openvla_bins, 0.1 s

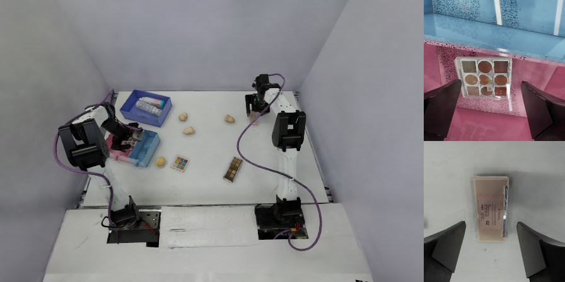R 243 -156 1051, -4 13 99, 100 -6 5, 72. L -430 9 951, 30 50 81, -11 87 -48, 83. Camera 855, 2 -52 -86

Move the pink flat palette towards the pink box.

128 129 129 128 128 128 213 128 128 128 128 128 128 244
